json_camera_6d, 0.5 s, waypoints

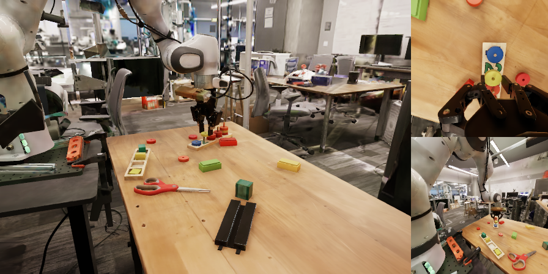R 2 -21 1059, 0 94 33, -75 -22 62, 36. Camera 389, 0 -94 -34
{"arm": {"position": [0.002, -0.021, 1.059], "rotation": [-0.658, 0.250, -0.710, -0.753, -0.219, 0.620], "gripper": 0.036}}

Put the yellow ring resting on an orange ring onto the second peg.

{"arm": {"position": [0.001, -0.022, 1.062], "rotation": [-0.662, 0.252, -0.706, -0.750, -0.227, 0.621], "gripper": 0.024}}
